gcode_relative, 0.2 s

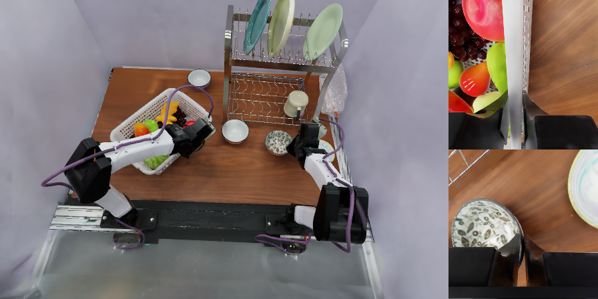R 304 -320 65, 65 -14 -75, -51 -81 -28, 6. L 270 125 99, 55 10 -83, -56 -69 -45, 12. Camera -158 -35 916, 46 0 -89, 3 -100 2

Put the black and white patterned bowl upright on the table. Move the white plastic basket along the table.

T1 G91 G1 X-0.1 Y-0.1 Z-5.6 A0.0 B0.1 C0.0 S0.0
T2 G91 G1 X-3.0 Y-0.9 Z-4.5 A0.3 B0.2 C-0.7 S0.0
